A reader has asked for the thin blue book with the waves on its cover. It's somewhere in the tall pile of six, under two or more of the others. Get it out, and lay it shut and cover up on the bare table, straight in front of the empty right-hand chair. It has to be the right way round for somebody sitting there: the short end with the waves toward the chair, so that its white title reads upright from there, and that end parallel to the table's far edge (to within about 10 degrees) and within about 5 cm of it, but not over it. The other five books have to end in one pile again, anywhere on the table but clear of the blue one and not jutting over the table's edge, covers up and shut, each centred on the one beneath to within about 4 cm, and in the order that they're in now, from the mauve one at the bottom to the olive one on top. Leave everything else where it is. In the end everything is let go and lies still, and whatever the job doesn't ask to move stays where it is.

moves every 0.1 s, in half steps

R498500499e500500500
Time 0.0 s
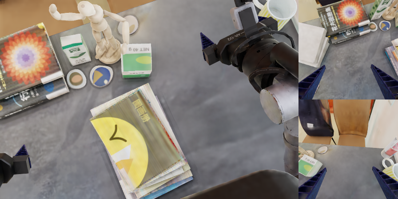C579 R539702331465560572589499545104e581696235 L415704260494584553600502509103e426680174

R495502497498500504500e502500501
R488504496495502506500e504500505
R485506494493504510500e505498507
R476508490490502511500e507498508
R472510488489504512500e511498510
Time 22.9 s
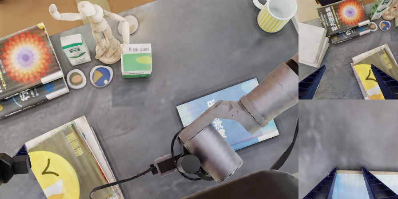C579 R525753260493600498459499591057e576651291 L415704260494584553600502509103e426680174

R514500489498494499500e522512493
R514500489497496501500
R514500491497494501500
R507500490
R503500490
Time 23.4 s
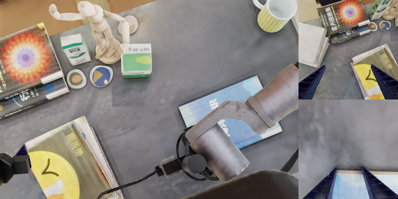C579 R528753260493600497456499590057e579652290 L415704260494584553600502509103e426680174

R500500491
R500500491
R502500492
R502500492
R501500494
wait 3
R496480498506514497500
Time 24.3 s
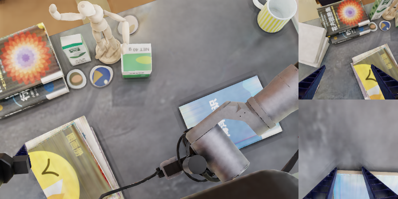C579 R528752259494600498458499591057e579653290 L415704260494584553600502509103e426680174

R496458498512528490500
R510464503514528491494
R528480510515528492494
R550492508514530491491
R555498506514530491493
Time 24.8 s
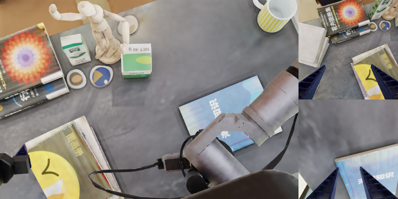C579 R536746260503599511485490598047e577654289 L415704260494584553600502509103e426680174

R562500507514530489490
R562498507514530489493
R561498509514530489490
R561500509514530491493
R561500509514530491490
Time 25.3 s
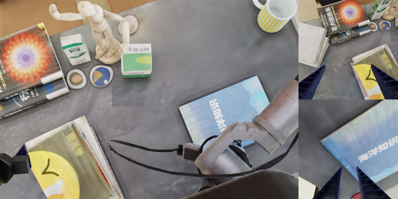C579 R551746262516596521512477597032e582658287 L415704260494584553600502509103e426680174

R563500508514530489493
R561500509514530489490
R561500509514530489493e512496499
R560500511514532489490e511492501
R562498516514530489493
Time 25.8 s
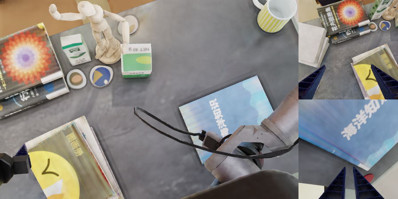C579 R567746264532591526536463586017e586659286 L415704260494584553600502509103e426680174

R563498512514530489491
R562500510514532489494
R562500512514532489494
R562498512514532489500e518490500
R548508511514530489493e504496502
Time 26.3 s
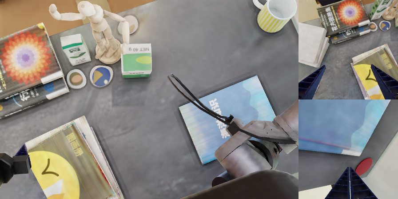C579 R583746266548584525555449566002e592659284 L415704260494584553600502509103e426680174

R532516517516528490500
R513528514516530490500
R503534511514530491500
R495522527509514496500
R492508541504498500500e484484514
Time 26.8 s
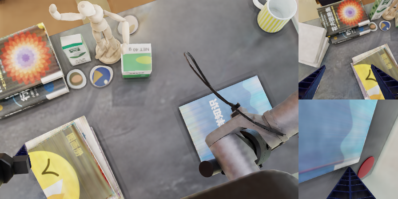C579 R586752270557579523563440549000e589662283 L415704260494584553600502509103e426680174

R488500554503486504500e490472520
R489498564503480504500
R486498571503478506500
R481498576505478507500
R484498553504486505500
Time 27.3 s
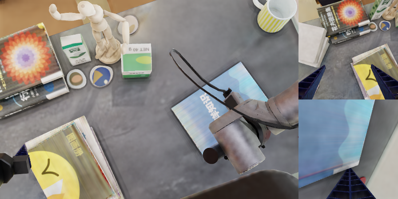C579 R582752285549581533556442559000e590656287 L415704260494584553600502509103e426680174

R482498552502484505500
R473500565501478507500e521490499
R479498554504486505500e521500495
R478500543502488505500
R469500556501480507500
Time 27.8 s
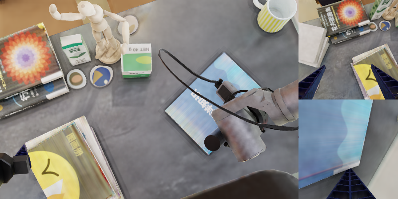C579 R576752297539583540548445568000e592653287 L415704260494584553600502509103e426680174

R473496552503486506500
R473496547503486504500
R467498551500482504500e509500496
R469496547502484505500e512504495
R476500533502490505500
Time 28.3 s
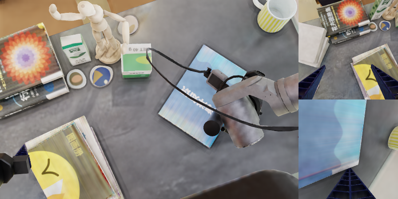C579 R569752308529585545540447575000e594652287 L415704260494584553600502509103e426680174

R475500530500490504500
R475496530501490503500
R478496525501492503500
R484498519501494503500
R486498518e505506496
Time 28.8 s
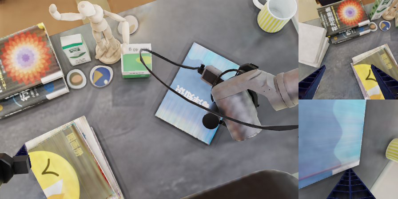C579 R565752313524586546536448578000e593651288 L415704260494584553600502509103e426680174

R487496516502496501500e505508496
R489498512
R490498511501496503500
R489498512
R489498512502496501500
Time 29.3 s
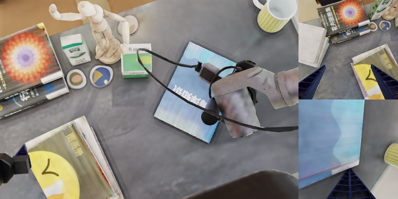C579 R563752315522586546534449579000e594651287 L415704260494584553600502509103e426680174

R490498511
R492498507
R495498506
R495496506
R495496504
R497498505
R498498504
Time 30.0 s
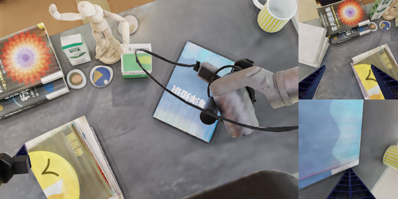C579 R562752316522585547533448579000e593651288 L415704260494584553600502509103e426680174

R498498504
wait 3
R496478478498506504500
R492456455497512505500
R476460442496520507514
R465474441497526510508
R452488444496526512511
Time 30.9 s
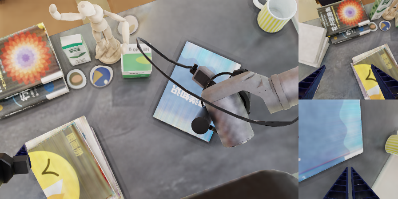C579 R556744305523588542550452572009e591651288 L415704260494584553600502509103e426680174

R452496446494528511506
R467500463495520506500
R468500466496520507510
R460500455495528509509e459506506
R469500464495520506505e462494508
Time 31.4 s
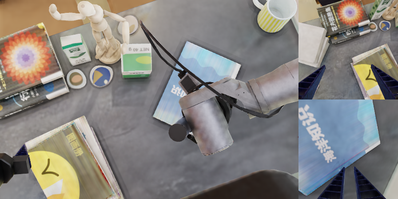C579 R545744293524591533568460561022e582655289 L415704260494584553600502509103e426680174

R469496473499520506510
R459498457498528508510
R467500463496518507505
R474500467495520506510e473494504
R466500458494530508510e466492505
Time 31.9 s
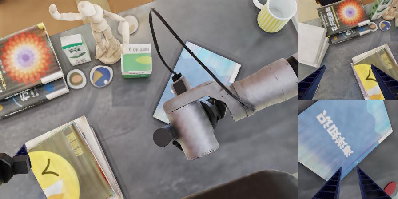C579 R536743284523594525583467545038e575656289 L415704260494584553600502509103e426680174

R461500466496532512517
R472504472496534512513
R478506473494534511518
R479506471494532511513e499496502
R482506475494534511518e503494504
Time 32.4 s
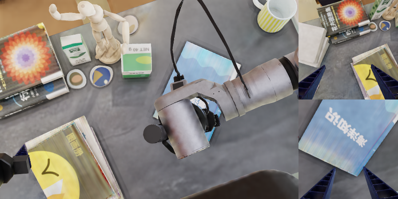C579 R528744277519597515596479518066e572657288 L415704260494584553600502509103e426680174

R483504480494532511513
R482506477494534512518
R482506475494534512513
R482506475494534511518
R483506476494534511513
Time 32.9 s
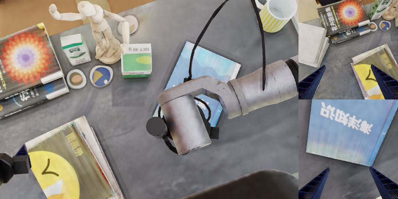C579 R522745272511599506599490487094e576659287 L415704260494584553600502509103e426680174

R489516483494532512511
R495526488494532512506
R503536495494534511500
R506542501494534511500
R519528515495516504500
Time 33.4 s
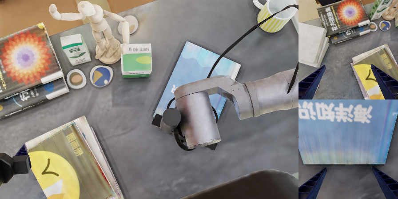C579 R521752271500600500592500461103e584663284 L415704260494584553600502509103e426680174

R529510522498496499500
R534502531500486500500
R541502535500482500500
R546502542501478498500
R548500547499474497500
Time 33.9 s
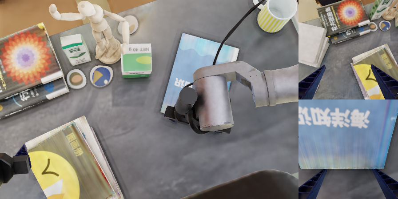C579 R530753280500600499597500477103e591659285 L415704260494584553600502509103e426680174

R547500553501474498500
R545502557501474498500
R541502555501472498500
R539500560501474498500
R535500563501474498500
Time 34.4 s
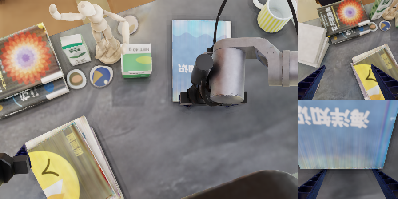C579 R540753294500600499600500505103e595653286 L415704260494584553600502509103e426680174

R532500564501474498500
R529500562501476498500
R523502557500478500500
R516502542500486500500
R512500533501490498500
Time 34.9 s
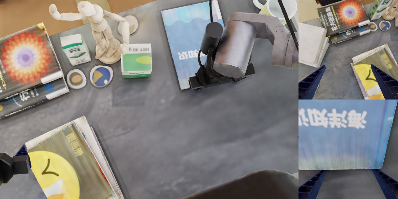C579 R545753307501600499597500525103e595651287 L415704260494584553600502509103e426680174

R506500528500488500500
R507500526500490500500
R505500521500492500500
R502500514
R503500513500496500500
